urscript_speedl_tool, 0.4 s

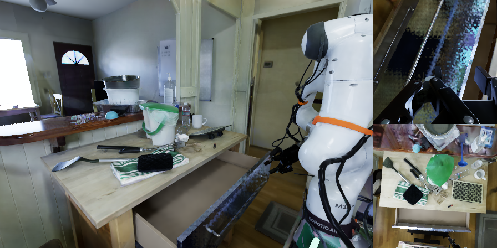R 399 427 786, -83 55 -1, -55 -83 2, 50. Camera 403, 0 26 97, 100 0 0

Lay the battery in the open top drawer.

speedl(in_tool([-0.087, 0.102, 0.009, 0.26, 0.16, -0.62]), a=5)
rq_move(109)
